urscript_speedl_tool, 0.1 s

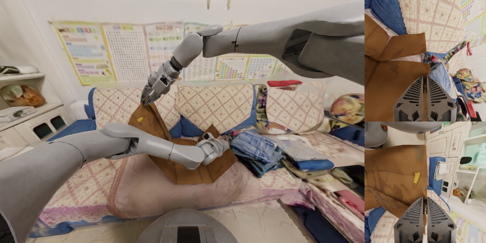R -198 179 513, -70 69 19, -71 -70 -10, 9. L 287 490 528, 58 50 64, 63 -77 4, 9. Base. Camera 705, 0 50 87, 100 0 0

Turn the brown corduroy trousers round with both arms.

speedl(in_tool([0.005, -0.008, -0.003, 0.00, 0.00, 0.00]), a=5) # right
rq_move(255) # right
speedl(in_tool([-0.150, -0.218, 0.199, 0.15, -0.07, -0.12]), a=5) # left
rq_move(255) # left
set_base([0.000, 0.000, 0.00])
